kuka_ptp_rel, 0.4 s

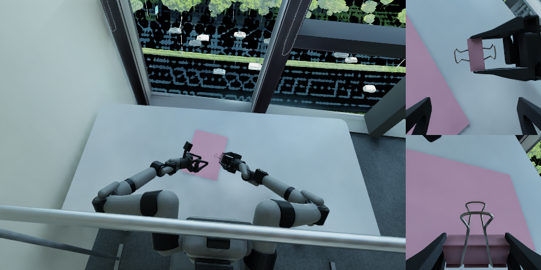R joints -33 55 -64 -108 12 -2 -6, 450 -40 111, 51 72 -47, 84 -31 45, 50. L joints -24 67 -50 -117 75 11 -24, 411 66 143, 36 -87 -34, -64 -49 59, 75. Camera -108 45 1259, 52 2 -85, 8 -100 2

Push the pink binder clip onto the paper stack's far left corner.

R: PTP_REL {A1 0.38, A2 -1.17, A3 -0.02, A4 0.00, A5 -1.36, A6 0.02, A7 1.56}
R: GRIP(39.4)
L: PTP_REL {A1 1.91, A2 -1.55, A3 0.50, A4 0.83, A5 2.05, A6 -2.76, A7 0.32}
L: GRIP(70.9)
